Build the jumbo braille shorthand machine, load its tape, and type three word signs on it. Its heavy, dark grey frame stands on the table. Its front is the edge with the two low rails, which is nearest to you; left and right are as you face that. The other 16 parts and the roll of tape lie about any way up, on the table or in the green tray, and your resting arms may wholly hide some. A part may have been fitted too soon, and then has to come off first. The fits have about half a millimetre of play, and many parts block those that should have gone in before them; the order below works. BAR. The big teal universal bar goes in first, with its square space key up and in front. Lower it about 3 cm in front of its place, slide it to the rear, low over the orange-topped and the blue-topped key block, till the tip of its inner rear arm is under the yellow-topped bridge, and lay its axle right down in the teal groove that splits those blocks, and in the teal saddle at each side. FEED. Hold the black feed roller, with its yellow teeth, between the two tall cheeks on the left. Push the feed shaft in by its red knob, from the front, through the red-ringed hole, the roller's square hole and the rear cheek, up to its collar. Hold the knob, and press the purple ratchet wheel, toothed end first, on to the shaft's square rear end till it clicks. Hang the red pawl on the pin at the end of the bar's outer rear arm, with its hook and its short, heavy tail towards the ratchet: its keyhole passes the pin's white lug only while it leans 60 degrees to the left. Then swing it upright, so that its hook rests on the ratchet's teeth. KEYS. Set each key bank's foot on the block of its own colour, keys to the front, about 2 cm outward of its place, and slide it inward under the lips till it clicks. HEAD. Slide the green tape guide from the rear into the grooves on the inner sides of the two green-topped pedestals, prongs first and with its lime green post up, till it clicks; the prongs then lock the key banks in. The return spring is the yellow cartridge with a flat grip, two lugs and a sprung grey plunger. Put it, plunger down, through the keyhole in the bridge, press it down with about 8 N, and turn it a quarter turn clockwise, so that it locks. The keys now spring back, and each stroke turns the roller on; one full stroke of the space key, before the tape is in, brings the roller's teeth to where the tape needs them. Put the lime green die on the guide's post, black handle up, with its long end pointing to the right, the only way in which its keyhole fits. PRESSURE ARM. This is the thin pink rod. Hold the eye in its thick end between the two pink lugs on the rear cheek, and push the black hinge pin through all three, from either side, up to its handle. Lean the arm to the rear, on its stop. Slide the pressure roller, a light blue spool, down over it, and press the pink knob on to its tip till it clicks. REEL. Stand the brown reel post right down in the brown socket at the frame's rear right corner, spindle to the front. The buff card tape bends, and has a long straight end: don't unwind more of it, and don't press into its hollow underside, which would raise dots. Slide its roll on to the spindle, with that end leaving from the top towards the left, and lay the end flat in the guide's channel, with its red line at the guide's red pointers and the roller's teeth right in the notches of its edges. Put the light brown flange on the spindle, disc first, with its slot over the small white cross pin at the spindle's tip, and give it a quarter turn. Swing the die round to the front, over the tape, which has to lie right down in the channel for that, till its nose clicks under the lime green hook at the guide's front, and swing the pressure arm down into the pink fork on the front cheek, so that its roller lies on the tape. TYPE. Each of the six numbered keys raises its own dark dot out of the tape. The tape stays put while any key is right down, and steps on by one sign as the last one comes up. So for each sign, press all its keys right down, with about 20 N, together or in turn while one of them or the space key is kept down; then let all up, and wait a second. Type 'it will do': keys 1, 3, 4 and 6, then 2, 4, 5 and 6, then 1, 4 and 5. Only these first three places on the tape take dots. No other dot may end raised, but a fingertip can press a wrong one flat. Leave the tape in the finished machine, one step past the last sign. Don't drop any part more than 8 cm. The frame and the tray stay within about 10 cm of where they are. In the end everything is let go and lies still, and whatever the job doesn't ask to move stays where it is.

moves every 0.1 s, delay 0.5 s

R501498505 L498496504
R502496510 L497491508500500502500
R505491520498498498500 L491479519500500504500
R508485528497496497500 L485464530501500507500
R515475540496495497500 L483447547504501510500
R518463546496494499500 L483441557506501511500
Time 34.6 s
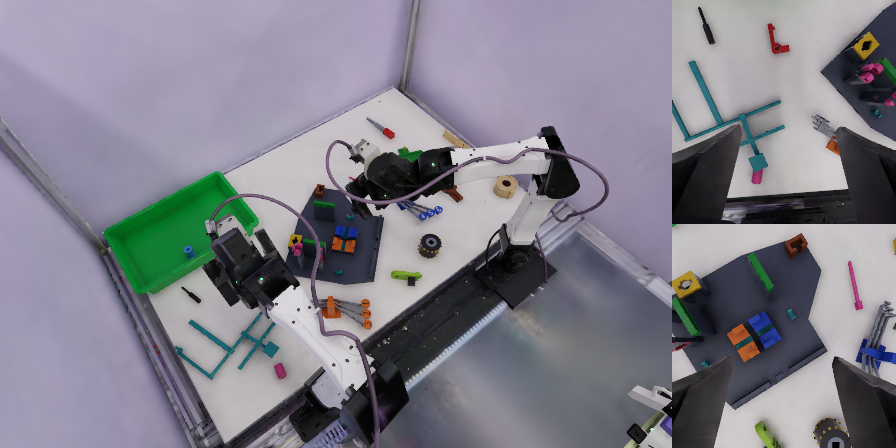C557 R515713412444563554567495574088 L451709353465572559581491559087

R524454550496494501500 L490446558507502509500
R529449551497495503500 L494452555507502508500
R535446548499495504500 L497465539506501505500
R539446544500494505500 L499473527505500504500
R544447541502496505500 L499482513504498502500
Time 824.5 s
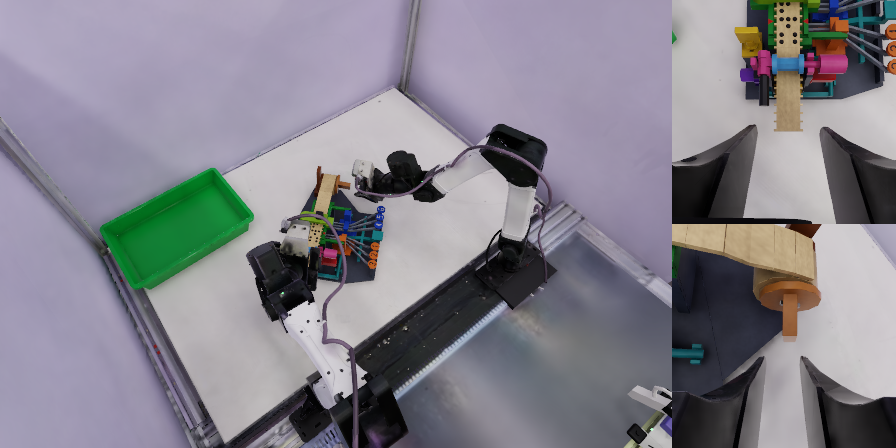C557 R512747444416542533516461591030 L476724368514557581599500483059

R492494502503500501500
R494495501
R497498501
hold
hold
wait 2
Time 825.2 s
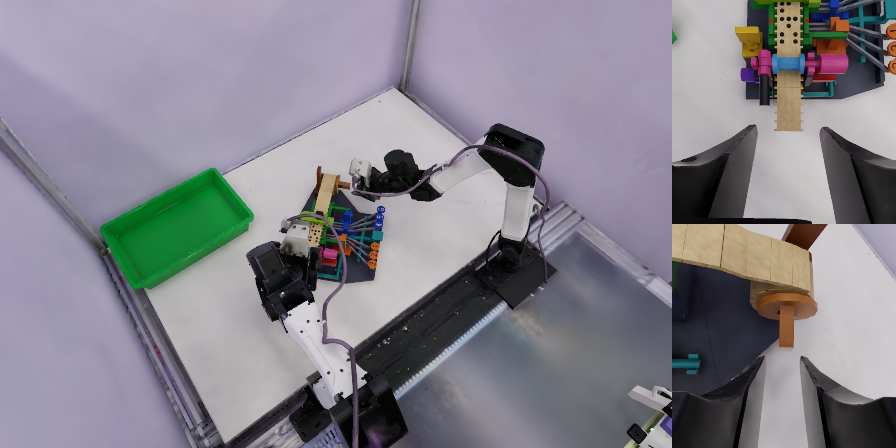C557 R510746445415541533516460590029 L476724368513557581599500483059

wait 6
R496500503
R493502505
R489504506
R488507506
R490507505
R492505504
R496502502
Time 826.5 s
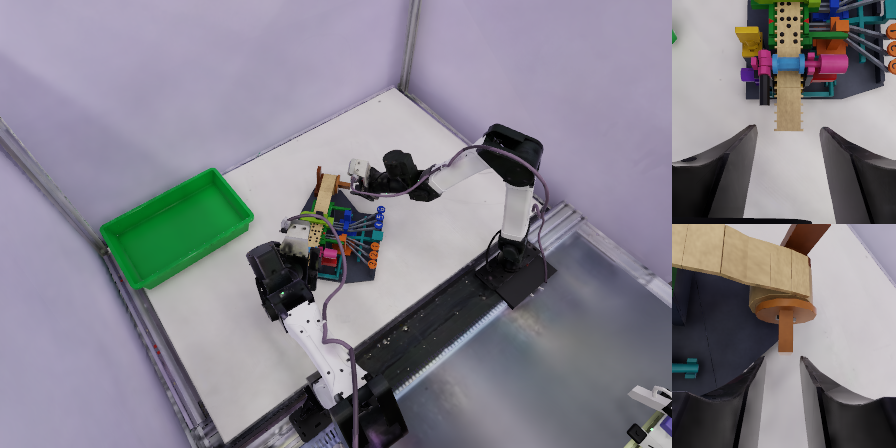C557 R508745445415541534516459590029 L476724368513557581599500483059

R498500501
hold
hold
hold
hold
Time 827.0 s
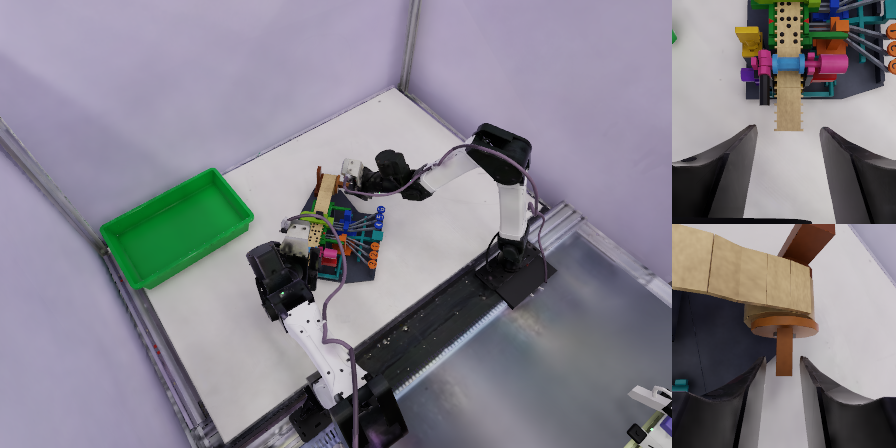C557 R504748447415541534516459590029 L476724368513557581599500483059

R500500500500501500471
R500500500500501500471
R500500500500501500481
R500500500500501500490
R500500500500500500490
R500500500500500500489
hold
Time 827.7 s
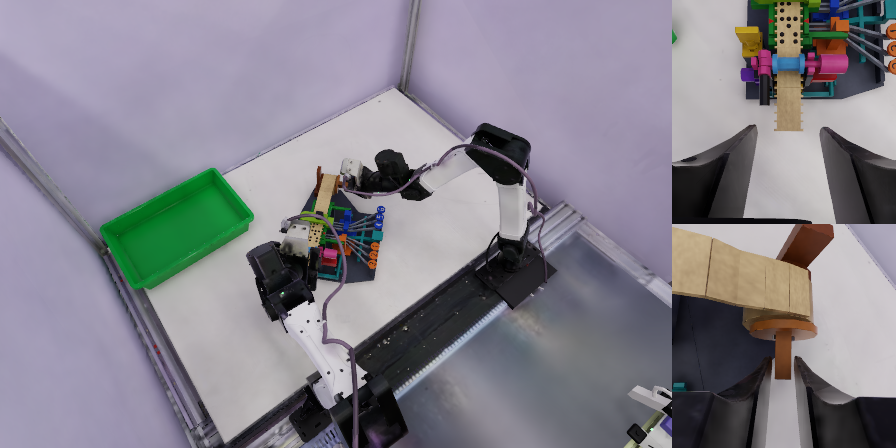C557 R504747447415541534516459590015 L476724368513557581599500483059

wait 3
R501500501496500501490
R501500501493500502490
R501500500485500503490
R501500500479499504490
R501501498475498504490
R501501497474498504490
R501501498476499504490
R501501497478499503490
R501501498482499503490
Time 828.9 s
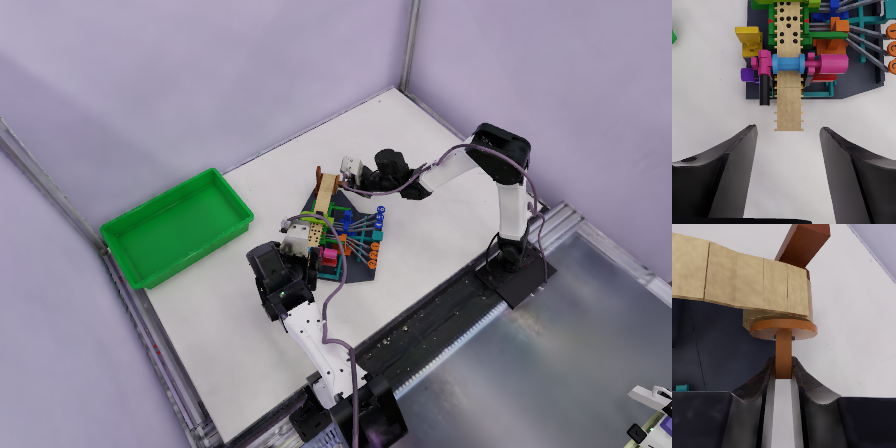C557 R504747448415541533518463591012 L476724368513557581599500483059

R501501498484499502490
R501501498487499502490
R501501498489499502490
R501501498492499501490
R501501498494499501490
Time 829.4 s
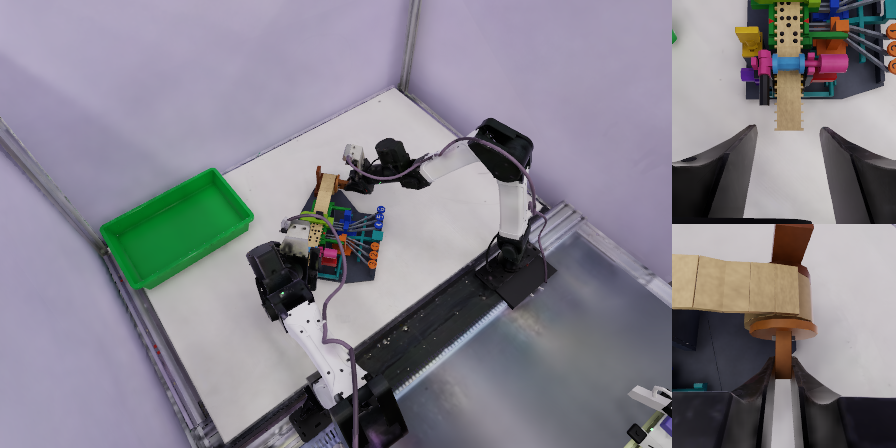C557 R504747448413544522518487598012 L476724368513557581599500483059

R501501498495499500490
R501501499496499500490
R501501499497499500490
R501501499497499500490
hold
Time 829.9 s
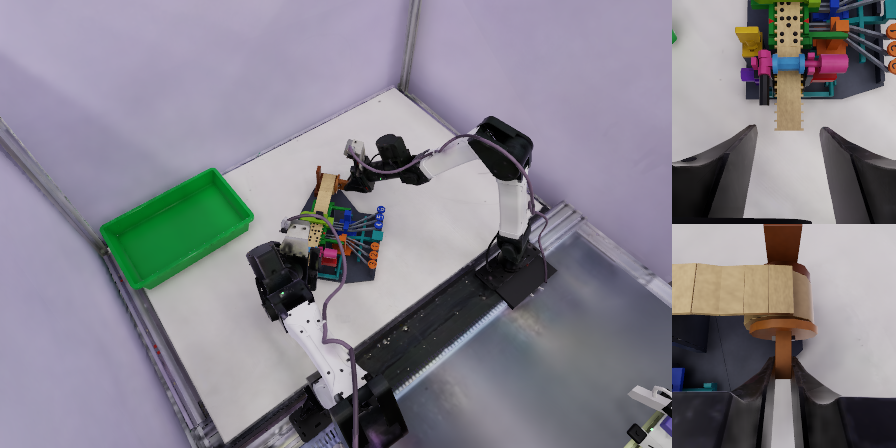C557 R504747448412544517519499598012 L476724368513557581599500483059

hold
hold
hold
hold
R500500498502500499523
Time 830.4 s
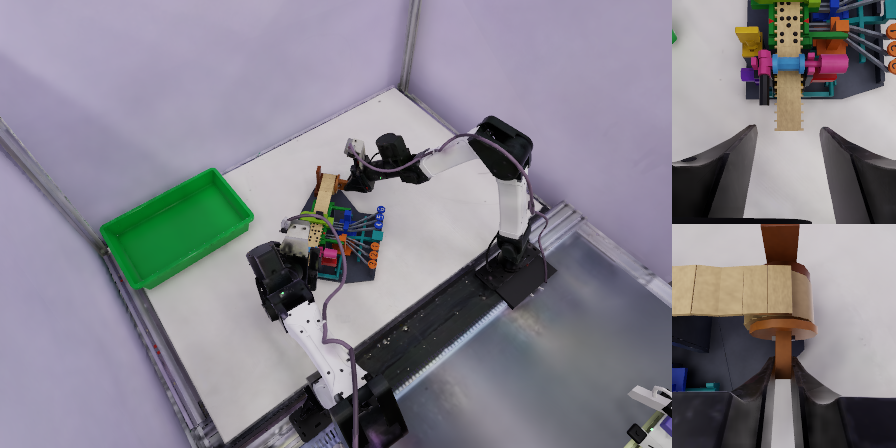C557 R504747448412544516518502598012 L476724368513557581599500483059

R499500497504501499523
R500500498504501499522
R501500500503501499500
R505498499503501500500
R509496499503501500500
R517492497503501500500
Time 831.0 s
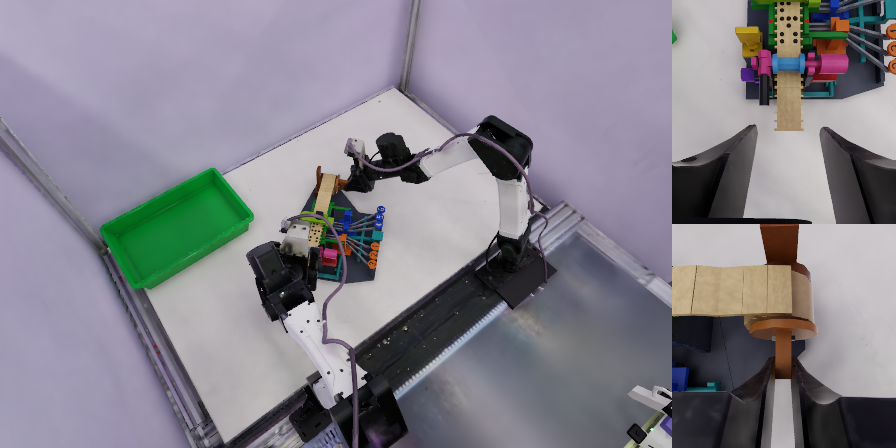C557 R504747448412544515518503598022 L476724368513557581599500483059

R525489495
R528481494503500500500
R527474494503500500500
R528467493503499500500
R531466489
R529474489501499498500
